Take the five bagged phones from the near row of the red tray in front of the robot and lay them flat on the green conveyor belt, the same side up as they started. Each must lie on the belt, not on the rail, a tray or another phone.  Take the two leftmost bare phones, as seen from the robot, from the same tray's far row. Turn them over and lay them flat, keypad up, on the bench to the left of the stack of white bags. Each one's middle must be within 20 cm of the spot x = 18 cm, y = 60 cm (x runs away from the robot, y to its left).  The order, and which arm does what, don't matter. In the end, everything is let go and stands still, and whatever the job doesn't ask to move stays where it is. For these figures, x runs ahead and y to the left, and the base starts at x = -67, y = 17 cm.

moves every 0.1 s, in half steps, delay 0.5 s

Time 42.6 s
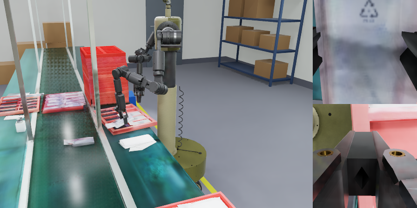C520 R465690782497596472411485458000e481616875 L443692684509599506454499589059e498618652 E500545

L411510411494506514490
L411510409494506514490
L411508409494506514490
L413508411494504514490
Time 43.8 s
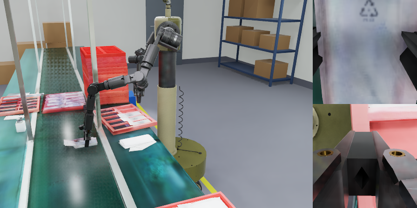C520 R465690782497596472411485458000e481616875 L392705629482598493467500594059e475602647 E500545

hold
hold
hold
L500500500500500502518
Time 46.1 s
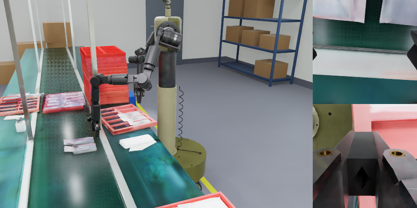C520 R465691782497596472411484457000e480615876 L407695647495600500458498591074e482606645 E500545

L587484593504496492500
L585486593
L581484595
L560488606
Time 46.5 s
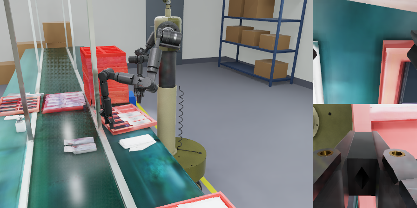C520 R465691782497596472411484457000e480615876 L426691667507600505451499587074e489612649 E500545

L538494617e526562671
L516496626e516546672
L508498634e489512602
L498498626
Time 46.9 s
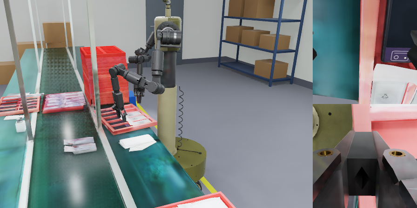C520 R465691782497596472411484457000e480615876 L445688688512599507449500586074e497621659 E500545

L498496628
R504500500 L498496626
R508500498 L498498626
R516498493500498500500 L498498626
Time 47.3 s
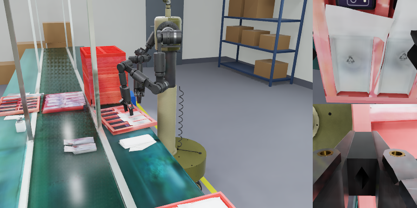C520 R465691782497596472411484457000e480615876 L452687713512599507449500586074e501630686 E500545

R522498491500496500500 L498498622e464476557
R524500491500496500500 L497502600e461478533
R522500491 L499508580
R514498494500498500500 L500514548
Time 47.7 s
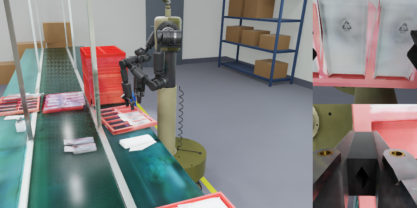C520 R465691782497596472411485458000e480615875 L452687740512599507449500586074e497630703 E500545

R508498496 L499518522e478494487
R504498498 L498510508e477496481
hold
hold
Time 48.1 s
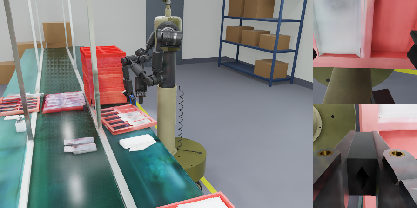C520 R469691781497596472412485456000e481616874 L452688764512599507449500586074e491626714 E500545

hold
B499506498
B498510497
B497515496
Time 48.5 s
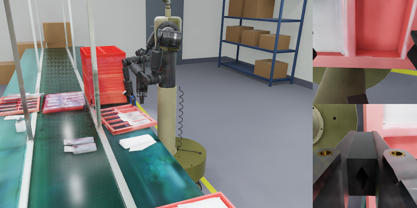C520 R471691780498596472412485455000e482616874 L451691769512599508449500586074e487625715 E500545

B497518496
B497519495
B497519495
B497519495
B497518495
B497518495
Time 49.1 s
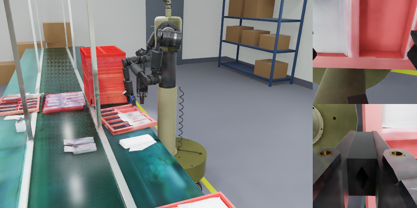C520 R471691778497596472412485456000e483616872 L452691768512599508449500586074e487625713 E500545

B497518495
B497519495
B497519495
B497519495
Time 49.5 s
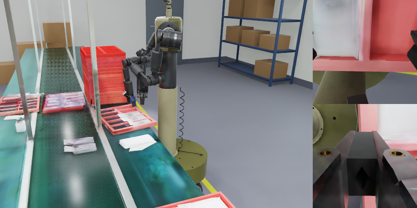C520 R472691774497596472411485456000e484616868 L452691764512599507450500587074e487625709 E500545

B497519495
B497518495
B498514497
B499509498
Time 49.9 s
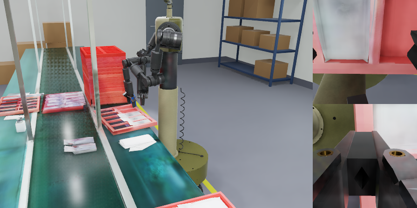C520 R473691770497596472411485457000e486616863 L453691760512599507451500587074e487625704 E500545

hold
hold
hold
hold
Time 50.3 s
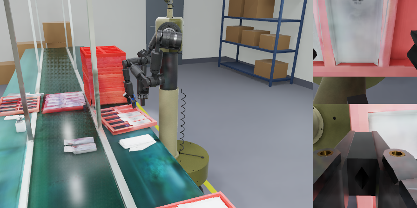C520 R473691766497596472410485458000e487616859 L453691756512599507452500588074e487625700 E500545

R498502498 L500506498
R496506498 L502514496
R492514495500498500500 L502532496
R487522491 L502548496e488502473
R483526487 L502548496e486500471
R481528487 L500544496
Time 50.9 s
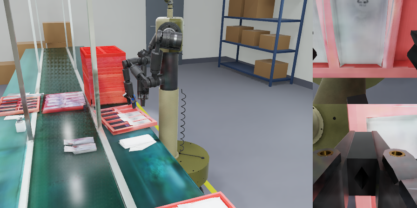C520 R474691764497596472410485458000e488616858 L453691755512599507452500588074e487625699 E500545

R483524489500498500500 L500530500
R487520493 L500516500
R492510495 L500506500
R494506496
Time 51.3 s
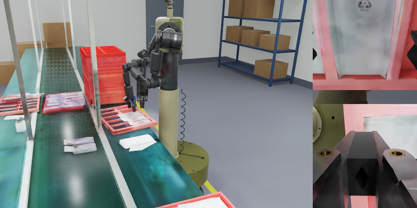C520 R472695763497596472411485457000e488616856 L454699754512599507452500588074e487625696 E500545

R498502498 Le491496493
Le491496493
hold
hold
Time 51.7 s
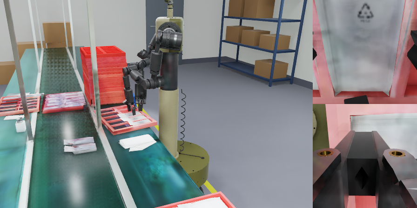C520 R469700761497596472411485456000e488615854 L453704754512599507452500588074e486625694 E500545

hold
R498506498 L500502500
R496514498 L500504500
R502514502 L500506500
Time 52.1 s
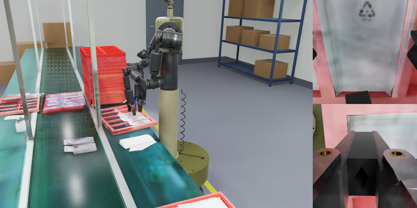C520 R468700761497596472411485456000e488615853 L454705754512599507452500588074e486625693 E500545

R510510505 L500508500
R513508507 L500508500
R513508509 L500506500
R513504507
R513502507
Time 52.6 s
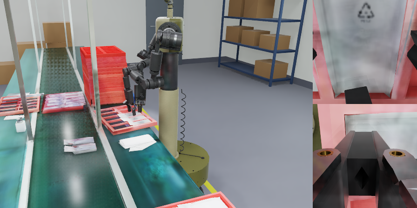C520 R468702761497596472411485456000e489615853 L454705754512599507452499588074e486625693 E500545

R502502502
R494504496
R494502494
R492500495
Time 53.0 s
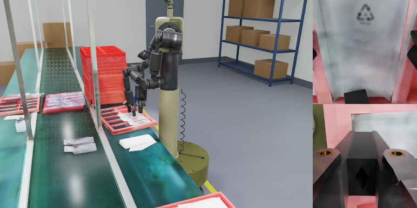C520 R469704761496596471411483457000e490617854 L454707754512599507452500588074e486625693 E500545

R492500497
R492498497
R492498495
R492498495
